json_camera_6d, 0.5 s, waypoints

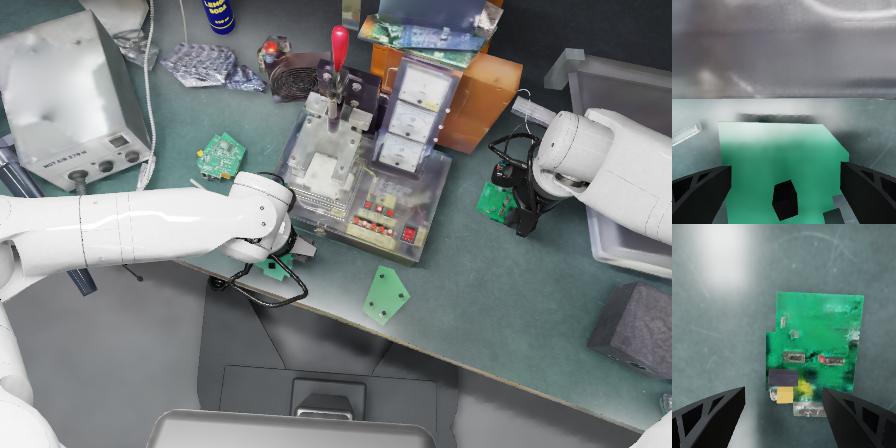R 329 -23 876, -1 28 96, 37 -89 27, 47. L -98 38 880, 4 18 98, 94 33 -9, 72. Camera 884, 0 -29 -96
{"right": {"position": [0.329, -0.023, 0.876], "rotation": [-0.930, -0.356, 0.095, 0.368, -0.890, 0.268], "gripper": 0.047}, "left": {"position": [-0.098, 0.038, 0.880], "rotation": [0.346, -0.925, 0.156, 0.938, 0.334, -0.095], "gripper": 0.072}}

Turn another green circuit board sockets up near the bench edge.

{"right": {"position": [0.328, -0.020, 0.888], "rotation": [-0.930, -0.356, 0.093, 0.368, -0.890, 0.270], "gripper": 0.043}, "left": {"position": [-0.098, 0.040, 0.884], "rotation": [0.345, -0.924, 0.164, 0.938, 0.334, -0.089], "gripper": 0.058}}
